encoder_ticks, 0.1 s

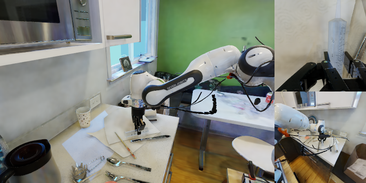R joints -61 40 58 -101 -39 120 -38, 643 -140 31, 3 -2 -100, -75 66 -3, 30. Camera 331 530 556, 40 -84 -36, -91 -42 0
1359,2502,2707,904,1603,3416,1610,30

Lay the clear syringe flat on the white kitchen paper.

1375,2502,2702,916,1602,3412,1633,0
